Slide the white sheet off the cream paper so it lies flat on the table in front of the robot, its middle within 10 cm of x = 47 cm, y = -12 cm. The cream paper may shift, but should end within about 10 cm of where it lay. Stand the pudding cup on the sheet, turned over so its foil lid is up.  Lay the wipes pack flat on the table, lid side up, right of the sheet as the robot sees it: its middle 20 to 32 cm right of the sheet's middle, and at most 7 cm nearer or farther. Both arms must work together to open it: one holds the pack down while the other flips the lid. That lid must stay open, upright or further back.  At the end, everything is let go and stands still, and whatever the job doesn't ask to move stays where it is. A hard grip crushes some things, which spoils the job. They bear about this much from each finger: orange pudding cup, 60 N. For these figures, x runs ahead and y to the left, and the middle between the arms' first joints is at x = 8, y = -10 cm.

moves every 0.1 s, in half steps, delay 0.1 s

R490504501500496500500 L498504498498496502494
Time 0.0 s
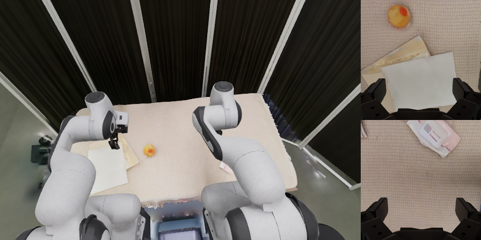C556 R539726386500600500512500401085e552642268 L418726375498600500508500400085e428642257

R480510502500490500500 L499510494498492502494
R453524504500478500500 L495524488493480505489
R431536506500468500500 L492538479489468507493
R413550506498460500500 L490550473485462509489
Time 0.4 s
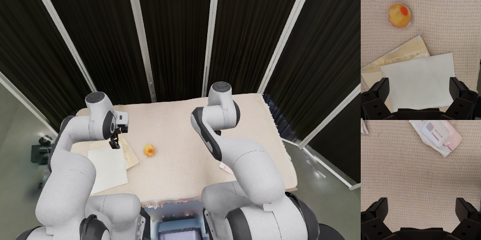C556 R536727387501600501517501401085e553642269 L418727374498600500513500401074e428641257

R407558506498456502500 L489556471483458510494
R419554505498462502500 L488550475485462509500
R421554505498462502500 L488548475485462509494
R419552507498460502500 L488548473485462509494
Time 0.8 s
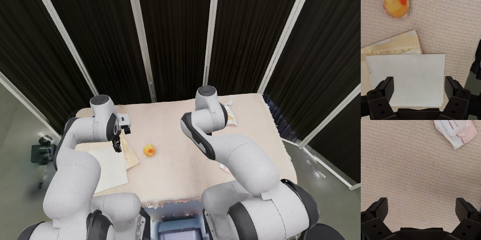C556 R523733388501600501536501407085e554639275 L417733371495600493531495405065e431640260

R425548505498464502500 L490546475485464509495
R421550505496462502500 L490548473485464509493
R417550506496460502500 L490550473485462511493
R425544507496464504500 L490546475485464509493
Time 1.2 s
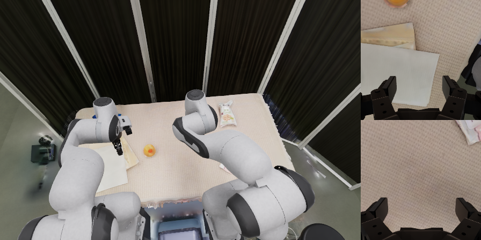C556 R512739388502600502553501415085e554637282 L416739368493599486548491413056e432639263

R419546509496462504500 L490546473485462509494
R415546510496460502500 L490548473485462509494
R421542511496464502500 L492544475485464509500
R415546510496462502500 L492548475485464509494
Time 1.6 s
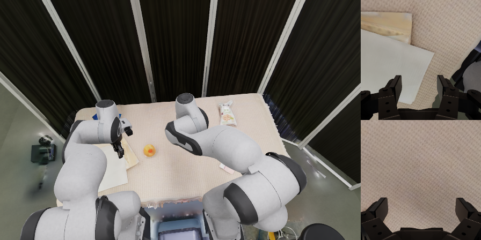C556 R502745389501600502568501426085e551635290 L414744365493598479563488423046e434638267

R413548512496460502500 L492550473485462509494
R420544513496464502500 L492546475485464509495
R417548512496462502500 L492548475485462509493
R415550512496460502500 L492550475485460509493
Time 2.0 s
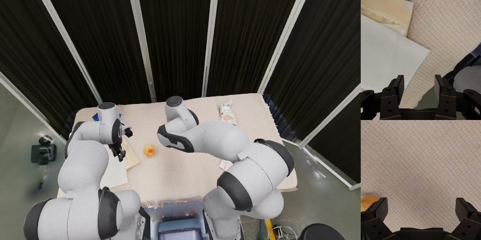C556 R490750390501600501580500440085e547633299 L413750362493596472576487436039e434636273

R420546513498464502500 L494546477487464507494
R417548512498462500500 L494550477487464507494
R414550514498460500500 L496552478487462507494
R422546513498462498500 L498548480489464507494
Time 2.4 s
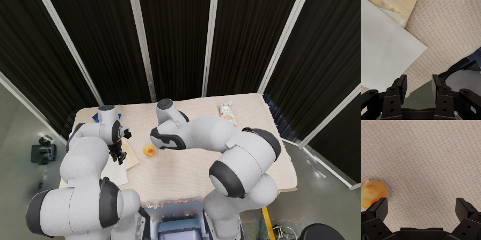C556 R479756390499600501590501456085e542634309 L411755358495593465586486451030e434635279

R420550515498460498500 L498552480489462507493
R416552516498458498500 L498554480487460507493
R422548515498462500500 L498550482489464507495
R418550515498462500500 L498552482487464507494
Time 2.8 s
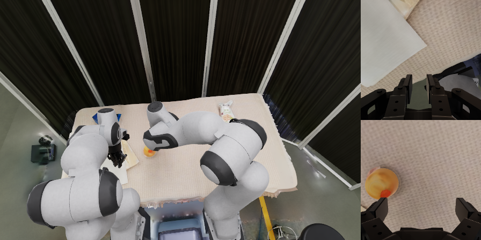C556 R467761391500600501596500473085e536635317 L410761355498591459594487468020e432634285

R416552516498460500500 L498554480487462507494
R422548515498462498500 L500550482489464507500
R418550515498462498500 L498556480487460507493
R420550515500462500500 L498556478487458507493
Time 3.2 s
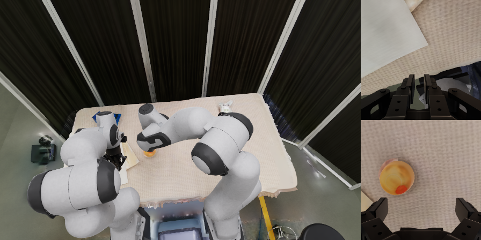C556 R457767392500600500600500491085e529638326 L409766352502589454598490486013e430633292

R432544514500468500500 L500550480489464507500
R447538513500474500500 L500552480489462507494
R461530512498480500500 L500550480489462507494
R469522511500484500500 L500548480489464507500
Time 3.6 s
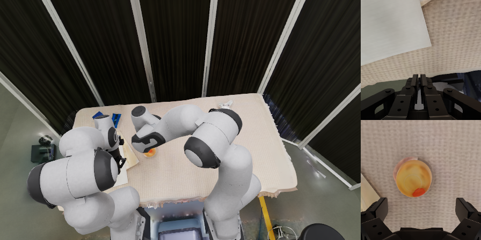C556 R448772393500600500600500505085e524642332 L408772349508586450600493504003e427633298

R479516508500490500500 L500546482489468505500
R488512505500492500500 L501540484492472503500
R492510503500494498500 L501536488494476503500
R494510503 L501532490494478503499
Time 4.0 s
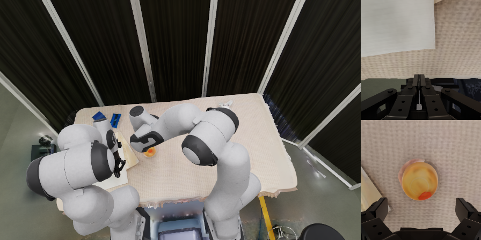C556 R445773394500600500600501509085e522643335 L408777347512584447598497518001e424634304

R494510503 L501528492496480504499
R494510501 L501526492496480502499
R496508502 L501526492496480502499
R498506502 L501522494496484502499
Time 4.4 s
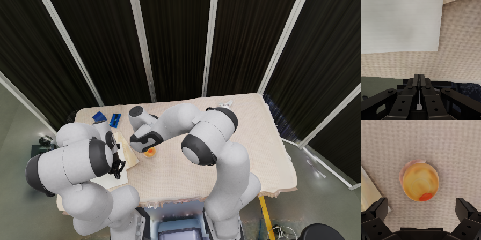C556 R445774394500600500599500510085e522644335 L407780345515583446597499526001e422634306

L502518496498490500499
L502516498498492500499
L502512500
L502512500
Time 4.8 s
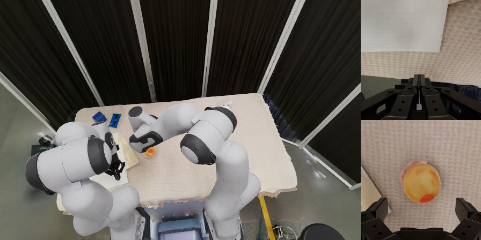C556 R444775394500600500599500511085e521644336 L407781345517582446596500529001e420635308

L502510502
R504498498 L502510500
R504498498 L502508500
R504498498 L502504500
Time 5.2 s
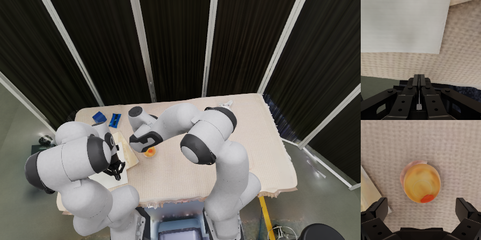C556 R444775394500600500599500511085e521644336 L407782345518582446595500531001e420635309

hold
hold
hold
hold
hold
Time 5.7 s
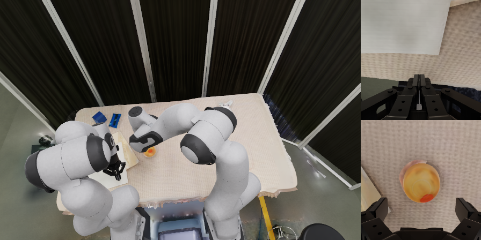C556 R444775394500600500599500511085e521644336 L408782345518582446595500532001e419635310

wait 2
R500512500 L498506504500502500499
R500526502 L495514510
R500556504 L495530514500506500499
R497584506 L492546517500506500499
R493580505 L493542513498508500499
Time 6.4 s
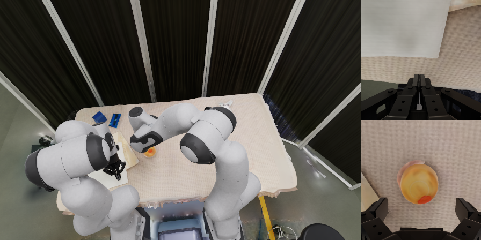C556 R445777394502600500599498512085e521645337 L407784346518583447595500532001e418636311

R490586503 L493544507496506500499
R488586503502504504500 L491544505496506502499
R484580505502504504500 L492540503
R484574503502504504500 L492538501
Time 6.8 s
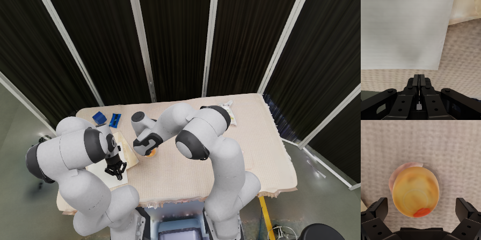C556 R446788394502600499599498513085e517649342 L407790347518582446595499530001e415638318

R484558505502506504500 L492532501
R481544506502506504500 L492528501
R483530507502506504500 L492524501
R483520507502506504500 L492522501
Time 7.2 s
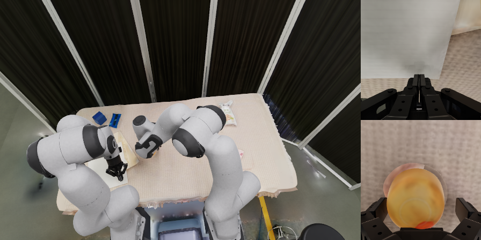C556 R446795394502600499599498513085e514653345 L408793347518582445595499530001e412640322

R483516507504506504500 L492518501
R485514507504504504500 L492516501
R486514505502504504460 L492512499
R486514505502506504460 L492508499
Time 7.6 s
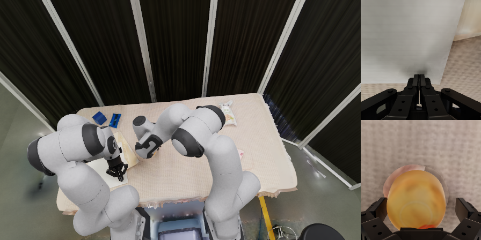C556 R446795394502600499599498513085e514653346 L407796348518582445595499530001e411641324

R488512503502504504460 L492506499
R492510501500502502460 L492504499
R496512500500502502460 L492504499
R496512498500502502460 L494504501
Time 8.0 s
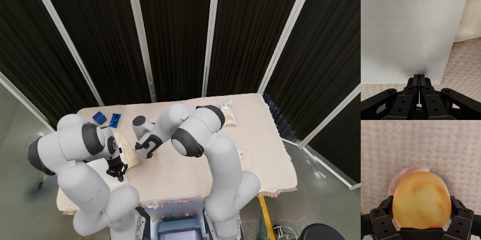C556 R445795395501600500599499511064e514654346 L407796347518582445595499530001e410641324

R496512498500500502460 L496504502
R496512498 L498504502
R496512498
R496512498
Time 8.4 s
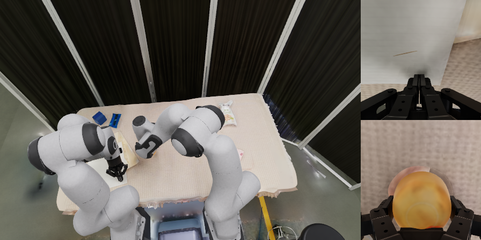C556 R445795395501600500599499511064e514654346 L407796347516582445596500529001e411641325

R498512498
R498512498
R496512498
R498498498
R498486498
R512460505499500506490
R525434510497500510490
R525436510497500510490
R549430517497498514490
R571432519496498518490
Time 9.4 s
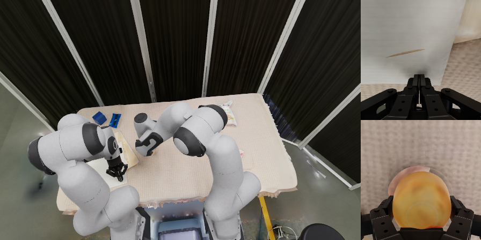C556 R445792398497600500599503510064e517652346 L407796347516582445596500529001e411641325

R581434517496496520490
R592438523498496522490
R596442523500496524490
R598446521500496526490
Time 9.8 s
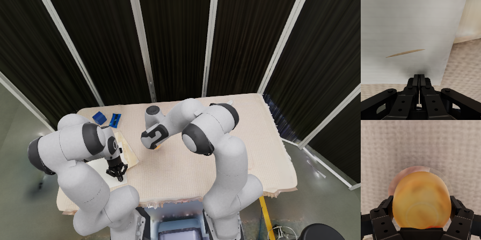C556 R454786404488599498599512509064e525648345 L407796347516582445596500529001e411641325

R577456509500496518490
R577456511500496518490
R575456513500496520490
R583452520502496524490
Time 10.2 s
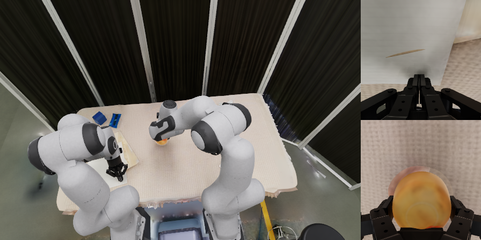C556 R465782409479598496597522508064e532645343 L407796347516582445596500529001e411641325

R569458512502496518490
R575458513503496516490
R573458511500494518490
R579454513498494522490
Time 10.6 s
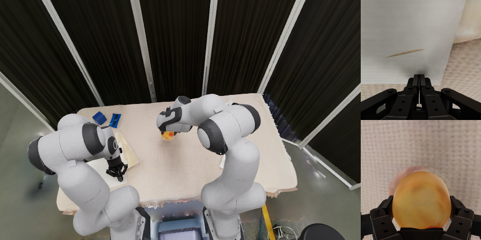C556 R476778415467594497594533508064e538643342 L407796347516582445596500529001e411641325

R564458506498494518490
R567456510498494520490
R565454512498494522490
R571450519498494526490
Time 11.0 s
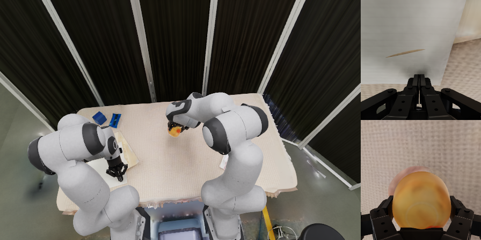C556 R487775419459591496591541507064e543641340 L407796347516582445596500529001e411641325

R553454515500494522490
R556452521500494522490
R558450523500494524490
R566446528499494528490
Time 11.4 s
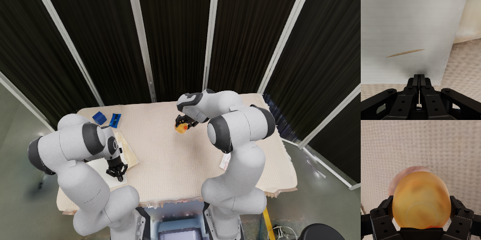C556 R497772423451587494587549507064e547641340 L407796347516582445596500529001e411641325

R550452523502496524490
R554454525502496526490
R552454527501496528490
R555452531499496530490
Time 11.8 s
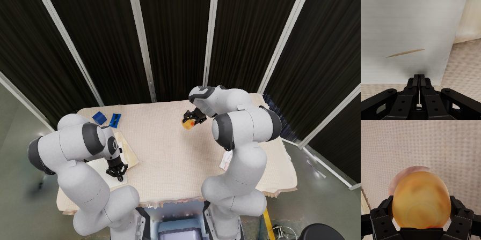C556 R507768427444582493582557507064e551641340 L407796347516582445596500529001e411641325

R544460528502496526490
R539462530502496526490
R532466525502496524490
R526466522502496524490
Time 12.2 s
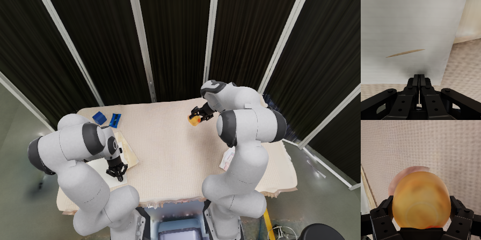C556 R516764431438578493578563506064e555642342 L407796347516582445596500529001e411641325

R522466522502496522490
R516466518502496520490
R511468515502496518490
R507468513504494518490
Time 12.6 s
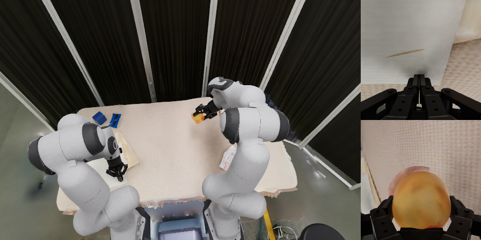C556 R522763434433573492573568505064e559644344 L407796347516582445596500529001e411641325

R507468511505494516490
R507468509505496516490
R509468509505496516490
R505470507505496514490
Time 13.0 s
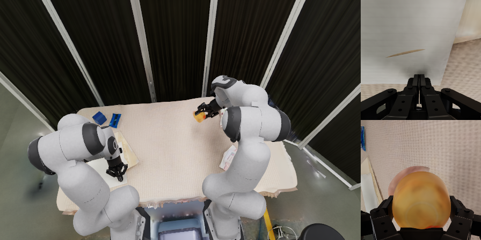C556 R524762436430571492571570505064e560645346 L407796347516582445596500529001e411641325

R500472504505496514490
R496472504505496512490
R492474501505496512490
R492472499505496511490
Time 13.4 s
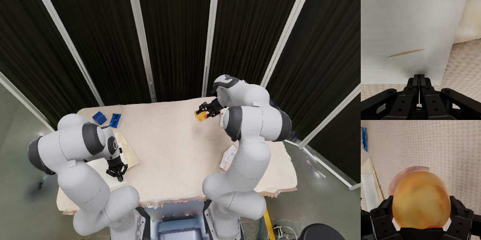C556 R525762437429570492570571505064e561646346 L407796347516582445596500529001e411641325

R492472499505496511490
R494476499503496508490
R496482500501498506490
R496488498
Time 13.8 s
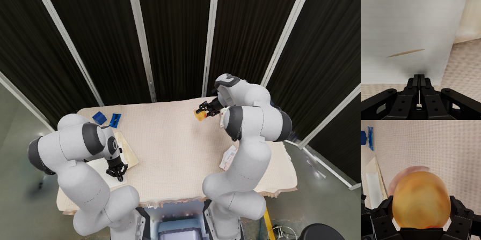C556 R525759437427567491567574507064e562646346 L407796347516582445596501529001e411641325

R496494498
R496498496
R498500496
hold
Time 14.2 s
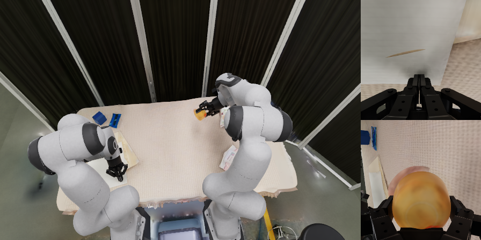C556 R524758437426566491566575507064e562646346 L407796347516582445596501529001e411641325

hold
hold
hold
hold
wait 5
